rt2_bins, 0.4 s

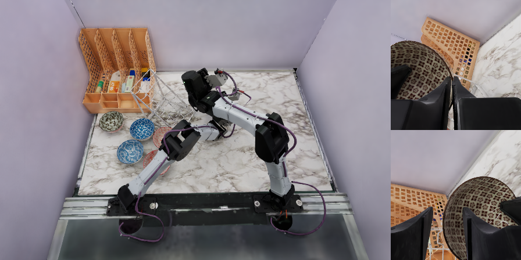R 495 27 234, 95 -17 -27, -32 -56 -76, 43. L 491 -16 147, 92 35 15, 28 -34 -90, 5. Camera -172 45 941, 50 -1 -87, -2 -100 0

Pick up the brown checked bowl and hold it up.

0 128 128 128 128 128 128 139 128 128 128 128 128 128 255
